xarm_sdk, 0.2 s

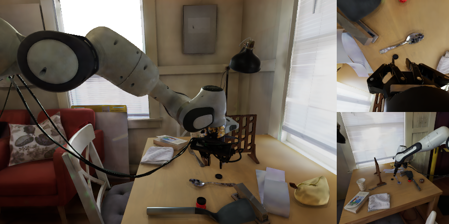R 788 -195 80, 28 9 -96, -26 96 1, 45. Camera 187 -515 458, 70 68 -22, 69 -72 -3
arm.set_servo_cartesian([788.2, -195.2, 80.5, 179.3, 16.8, -164.8])
arm.set_gripper_position(433)

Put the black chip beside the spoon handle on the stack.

arm.set_servo_cartesian([825.0, -194.8, 55.2, 179.9, 19.6, -169.8])
arm.set_gripper_position(472)
